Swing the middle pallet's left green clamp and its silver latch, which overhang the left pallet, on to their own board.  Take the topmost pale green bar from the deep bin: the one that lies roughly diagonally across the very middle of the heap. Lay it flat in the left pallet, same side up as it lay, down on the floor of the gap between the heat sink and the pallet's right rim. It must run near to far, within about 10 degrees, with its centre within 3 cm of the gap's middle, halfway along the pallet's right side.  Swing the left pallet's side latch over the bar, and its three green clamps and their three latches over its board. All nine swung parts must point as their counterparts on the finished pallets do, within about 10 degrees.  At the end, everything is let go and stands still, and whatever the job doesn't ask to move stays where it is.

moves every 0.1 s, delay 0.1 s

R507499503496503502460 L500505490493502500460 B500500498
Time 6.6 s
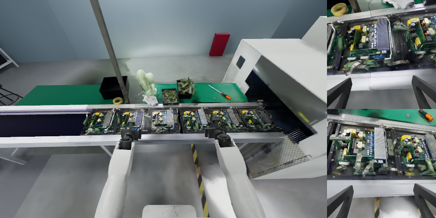C549 R587678366511561578599483499089e577649216 L442681363493562578599511500089e449649212 E500549

R517496505493507504460 L500507483487505500460
R521491510493508505465 L498506480484506501460
R519489512493508505486 L496506479484506501460
R517491511492508505500 L493511474484505501462
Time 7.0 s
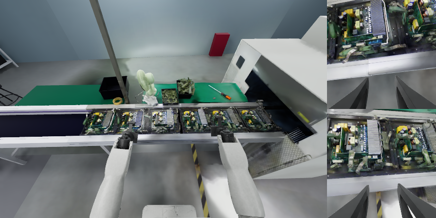C549 R594677368514571569599488492040e577648222 L442685354498578563599510491022e441647212 E500549

R510494507496505503500 L496502489491503501478
R512495506495505503500 L491506483486504503500e368449532
R522496504492506502500e601475517 L497509474480506503500e363436546
R531495506488509503500e606467527 L504513466474507504500e364425560
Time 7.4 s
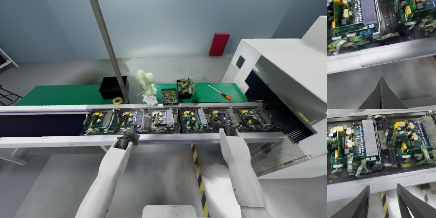C549 R595676370513575565599494487040e583647228 L446687352503581558599507486000e425644214 E500549

R536492507487510503500e595465532 L513516459471508504500e374420570
R538491507487511504500e584464534 L519520453468508505500e388421576
R537492506487510504500e570465533 L520522449467507506500e405424578
R537493505487510503500e557468532 L519522447467507507500e422428579
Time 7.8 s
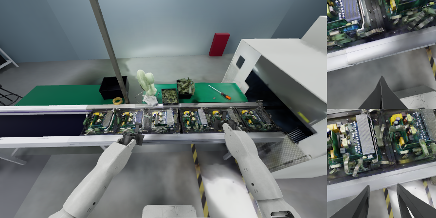C549 R599676372513581557598497481040e602641234 L456687349509587549598502478000e408635224 E500549

R536490507489510502500e544471530 L518522448467506508500e439434579
R531488509492508502500e531476526 L519521449468506509500e455441576
R524487511495507502500 L524520451473504508500e470453565
R518491509495506502500 L528519453479502508500e482464555
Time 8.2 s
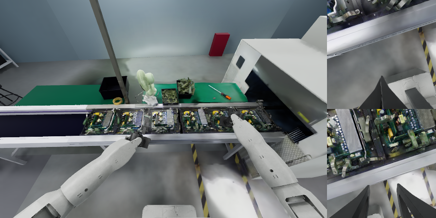C549 R610673374516589543596498470040e617632243 L467691341511594532596498471000e396626238 E500549

R510497506494505504500e513486517 L531516458484501507500e491474546
R509497505494504504500e517483515 L535513464490501506500e500484537
R520492507495506501500 L538508474495500504500e511485528
R524488509495507500500 L537502486
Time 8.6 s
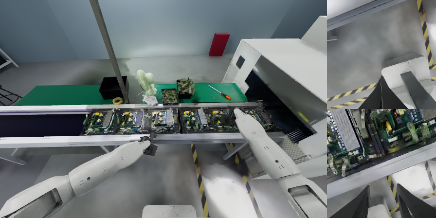C549 R611675375511593534594501466040e622626250 L477698327505599516595500470000e395620249 E500549

R525483509495507501500 L537492501
R526481509495507502500e553426532 L533493504e516497521
R532482509495509501500e542436529 L530496503e510488531
R531485508495508501500e531447524 L521493508
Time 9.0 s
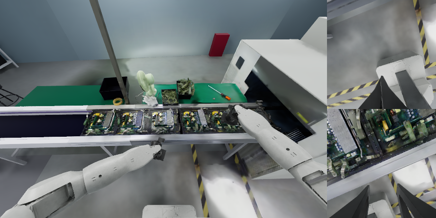C549 R614676377511596527592501461040e635610258 L493703320505599513595499469000e401621257 E500549

R528486507495508501500e523455521 L514488517503499500500
R524485508496507501500e516464518 L512489515503499500500
R520485509498506501500e510473514 L510494509e504486523
R515485510500504501500 L509495506
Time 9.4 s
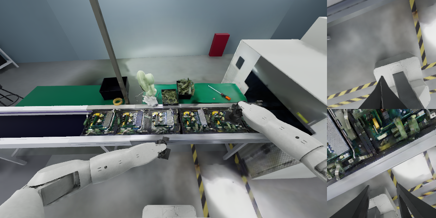C549 R621675377510598519589499455040e641599264 L497701324505599515595500470000e403617266 E500549

R508490507500502501500 L510494507
R503496503498502501500 L510495505e505489517
R502497502498502501500e502488508 L509496504e504486519
R504493504499502500500 L508492510
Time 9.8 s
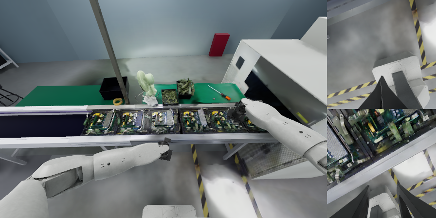C549 R623674378509598517588500452040e642596266 L499702322505599514595500470000e404614270 E500549

R504491506 L506491512
R504491505 L504494506
R502496502 L501497503
R500497501 L501497503
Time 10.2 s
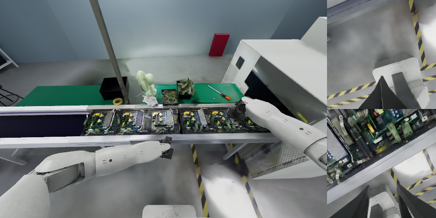C549 R624672380509598517587500451040e643593268 L501700325505599516595500470000e405613273 E500549

R499498500 L501497503
R499498500 L501497503
L501497502
L501498501
L500498501
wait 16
B505500503
B510500505
B515500507
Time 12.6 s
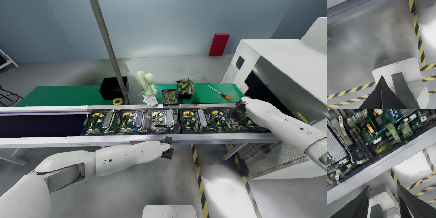C549 R624672380510598516587500451040e642593270 L501700325505599516596500470000e405613274 E500549

R500498501 B518500507
R500498501 B520500508
R500498501 B520500508
R500498500 B520500508
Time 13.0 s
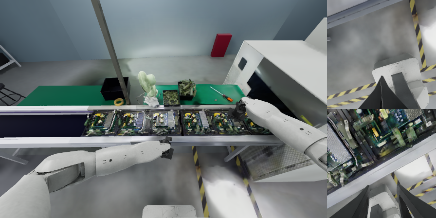C549 R626679374510598516587500451040e645600263 L503707319505599516596500470000e407620267 E500549

R500498500 B520500508
B520500508
B519500508
B519500508
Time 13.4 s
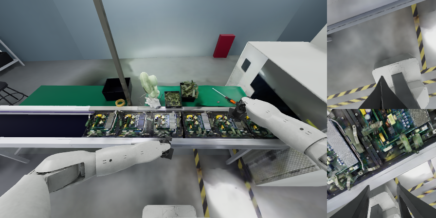C550 R628677374510598516587500450040e645598263 L504705321505599516595500469000e407617270 E500549

B519500508
B520501508
B520501508
B520501508
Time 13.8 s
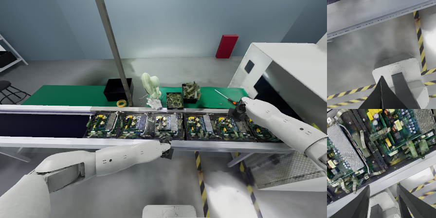C549 R628676372510598516586500449040e643597261 L504704321505599516595500468000e406616272 E500549

B520501508
B520500508
B520500508
B520500508
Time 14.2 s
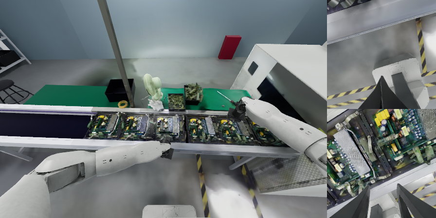C549 R627676375510598516587500450040e644597264 L503704321505599516595500470000e406617270 E500549

B520501507
B520501508
B520501508
B520501508
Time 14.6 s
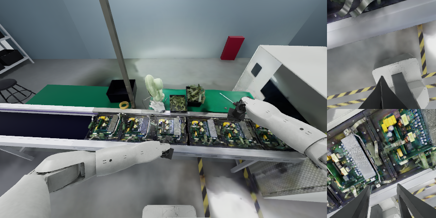C549 R626679375510598516587500450040e643600263 L502706321505599516595500470000e405619270 E500549

B520501508
B520501508
B520501508
B519500508
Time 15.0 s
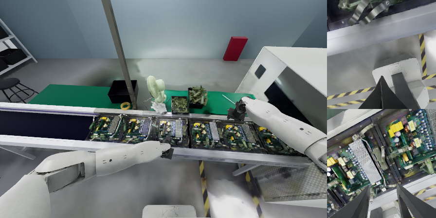C549 R629679379510598516587500451040e648600268 L506706324505599516596500471000e410619271 E500549

B519500508
B519500508
B520501508
B520501508
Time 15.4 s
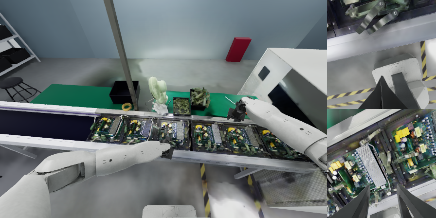C549 R629680375510598516587500451040e647601264 L506707321505599516595500470000e409620270 E500549

B520501508
B520501507
B520501508
B520501508
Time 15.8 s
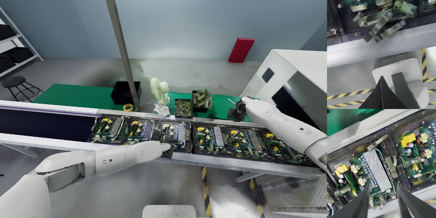C549 R627678376510598516587500450040e644599265 L503706323505599516595500469000e406619272 E500549

B520500508
B520500508
B520500508
B520501508
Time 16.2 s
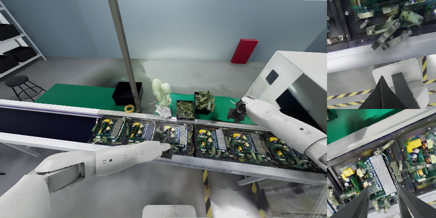C550 R628678377510598516587500451040e646599266 L505706322505599516596500471000e409618270 E500549

B520501508
B520501508
B520501508
B520500508
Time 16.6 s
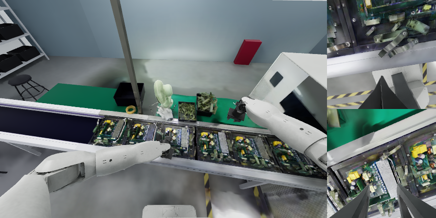C549 R626675377510598516587500451040e644596266 L503703323505599516595500470000e407616271 E500549

B520500508
B520500508
B520501508
B520501508
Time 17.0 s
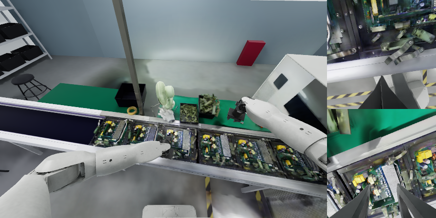C550 R626681375510598516586500450040e643602264 L503709322505599516595500469000e406621272 E500549

B520501507
B520501508
B520500508
B520500508
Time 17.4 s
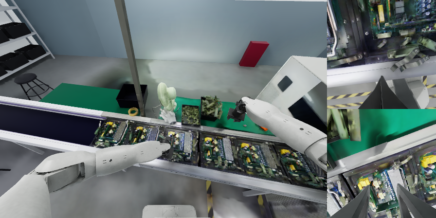C550 R626678372510598516586500449040e642600261 L502706320505599516595500469000e405619270 E500549

B520500508
B520500508
B520501508
B519501508
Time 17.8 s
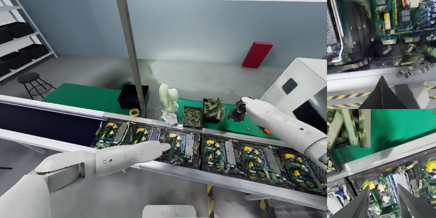C549 R625677377510598516587500450040e642598265 L502705323505599516595500470000e405618272 E500549

B519501508
B519501507
B520500508
B520500508
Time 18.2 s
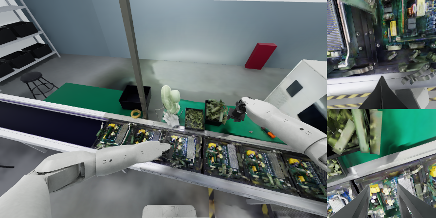C549 R626680376510598516587500451040e645601265 L503707321505599516596500471000e407620269 E500549

B520500508
B520501508
B520501508
B520501508
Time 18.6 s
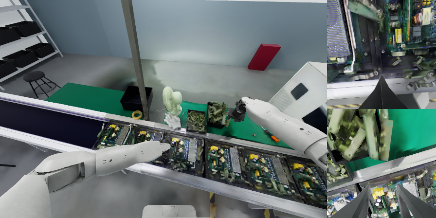C549 R625676377510598516587500451040e643597266 L502703322505599516596500471000e405616270 E500549

B520500507
B520500508
B520500508
B520500508
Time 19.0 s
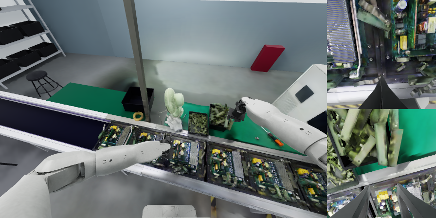C549 R627679379510598516587500450040e644600268 L503707326505599516595500470000e407619275 E500549

B520501508
B520501508
B520501508
B520500508
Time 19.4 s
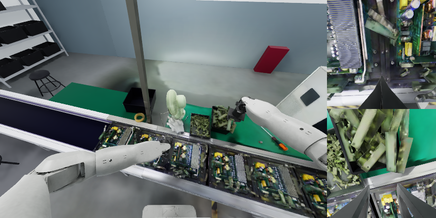C549 R629678379510598516587500451040e647599267 L506706324505599516596500470000e410618272 E500549

B520500508
B520500507
B520500507
B520501508
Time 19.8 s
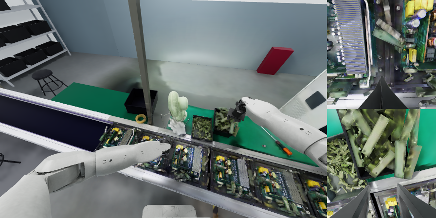C549 R626677378510598516587500451040e644598266 L503705323505599516595500470000e407617271 E500549

B520501508
B520501508
B520500508
B520500508
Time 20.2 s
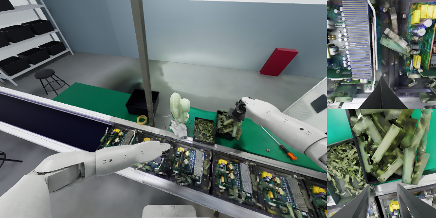C549 R628679382510598516587500450040e646600270 L505707327505599516595500470000e408619276 E500549

B520500508
B515500506
B510501503
B505501501
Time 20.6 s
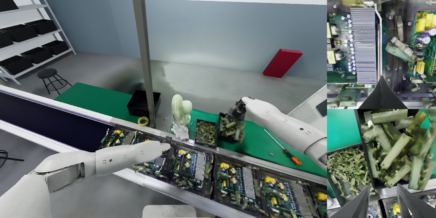C549 R627677377510598516586500450040e644598265 L503705324505599516595500469000e406618274 E500549

hold
hold
hold
R502499501500501500500 L506513500
R503500501500503500500 L511527500
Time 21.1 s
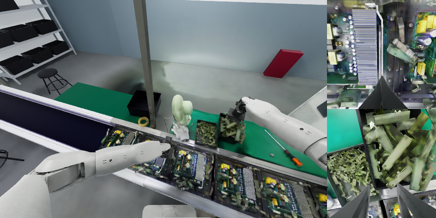C549 R627677376510598516586500449040e644598265 L503706324505599516595500469000e407618273 E500549

R503500501501503500500 L513528499
R504499503501504499500 L514521492
R506499502501505499500 L511512495
R507499503501505499500 L507514499e510502503
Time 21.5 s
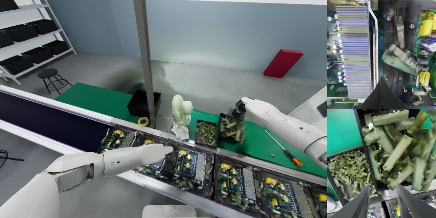C549 R627678377511598517584500445040e644597266 L507715323505599516595500469000e412622274 E500549

R508499503501505498500 L502521500e510504501
R508500502501505498500 L508514512
R506499503502505499500 L517504523
R506500502501505499500 L525497522
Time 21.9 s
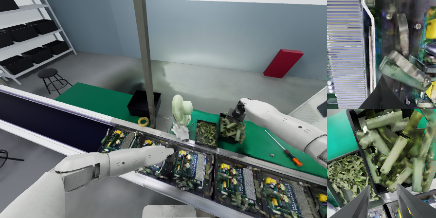C549 R629680377514598517580499440040e644596267 L508723325504599516595501469000e417624275 E500549

R506501502501505499500 L528494517
R506499504501505499500 L525496510
R505501502501505499500 L525497505
R505500503501505498500 L524497501
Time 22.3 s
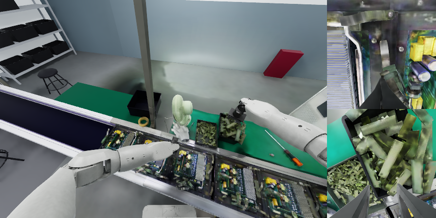C549 R632681378516597517575500434040e644595267 L517722331505599516595501469000e426625278 E500549

R504501502501505498500 L523497499
R504500503501505499500 L522497495
R504500504501505499500 L523497492
R503500504501504499500 L521498487
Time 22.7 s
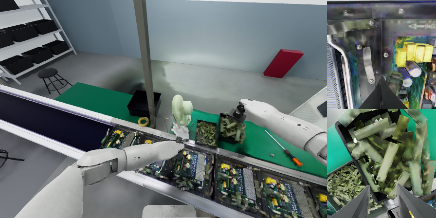C549 R634682378519597517570499429040e644594269 L524722332503599517595502469000e432626279 E500549

R502501503501504499500 L522497483
R502502502501505499500 L517499475
R502502502501505499500 L514499472
R502502502501505499500 L511500479
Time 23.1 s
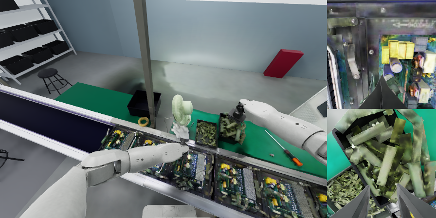C549 R635683379521596517565499424040e643594270 L530720327504598518595502470000e434628278 E500549

R502504501501505499500 L507501487
R501505500500505499500 L506498497
R501506499499505499500 L506496503e508488506
R499503499500505499500 L506485504e504487508
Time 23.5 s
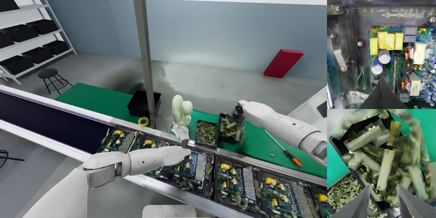C549 R641686375524595517560499420040e646595266 L536722318505599516595501470000e440628271 E500549

R500502500501505499500 L505477502
R501503500500505499500 L489476506
R499504499499504500500 L474480507
R497502500500503500500e494498502 L459484508e465480500
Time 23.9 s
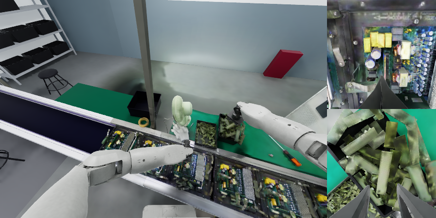C549 R642690375527595516555499417040e644597267 L537716317507599515595498469000e437626273 E500549

R498500500 L467491507
R499501500500502500500 L471493506
R500502499500503499500 L471493503
R500503499500504499500 L466492503
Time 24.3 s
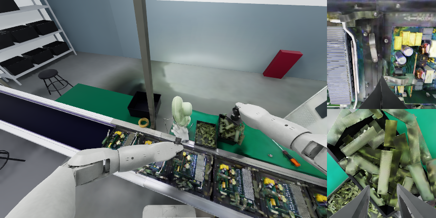C549 R637689379527595517552500415040e638596271 L520713325505599516595500469000e423621278 E500549

R499502500 L472496504
R498502499500502500500e499502499 L467496507e477490497
R498501500501502500500e497500501 L467495505
R500503499500503499500e497501501 L463497503
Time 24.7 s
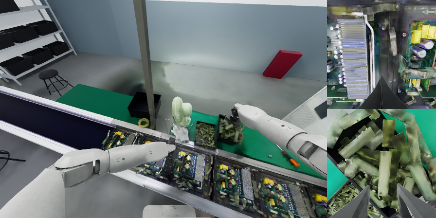C549 R637693380528595516550500414040e637599272 L509715325505599516596500471000e415620273 E500549

L473497503
R498502500500502500500 L469498506
R498502500500503499500 L467498505
R499503499500503499500 L463498504
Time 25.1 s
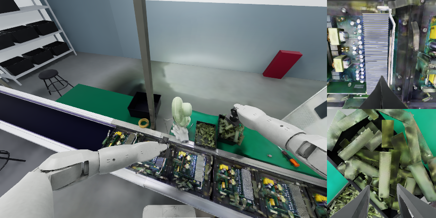C549 R637694380529594516548501412040e636600273 L497714326505599516596500471000e407616271 E500549

R499502499 L473498503
R499501499 L470500503
L467500503
L463500504
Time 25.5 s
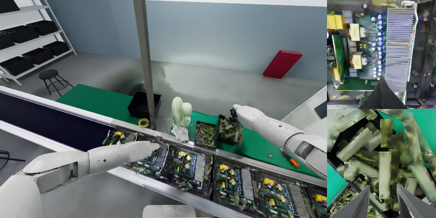C549 R637695380530594516546501411040e635601273 L486715327505599516596499471000e400613268 E500549

L472499504e485495489
L469500504e486495488
L468501503
L462503500
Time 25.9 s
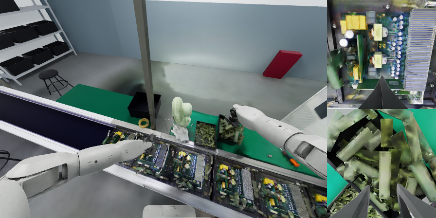C549 R636695380530594516546501411040e635601273 L475714330506598517595499470000e393609264 E500549

L471502500
L469502502
L467502503
L466502502
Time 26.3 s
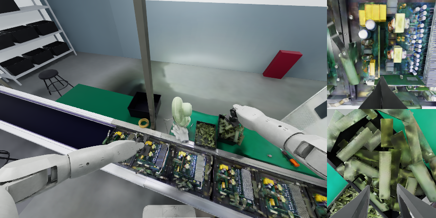C549 R636695380530594516546501411040e635601273 L463716329506598516595499470000e388606261 E500549

L473501502e490495490
L473500504e491495491
L480500502
L481502499
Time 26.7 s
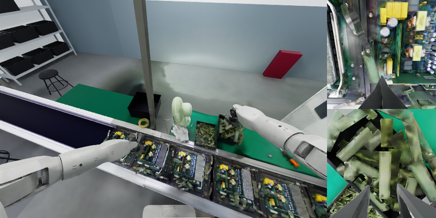C549 R636695380530594516546501411040e635601273 L452716332505598517596500471000e385604258 E500549

L484502499
L487500501
L488500501
L489500500
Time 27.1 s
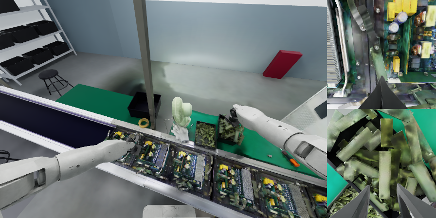C549 R636695380530594516546501411040e635601273 L449717331506598517596499470000e383603257 E500549

L490500499
L491500500
L490500500
L493500500
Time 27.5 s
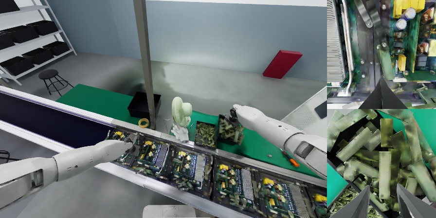C549 R636695380530594516546501411040e635601273 L446718331506598516596499470000e382602256 E500549

L496499499
L498499500
hold
L499498499
L499498499
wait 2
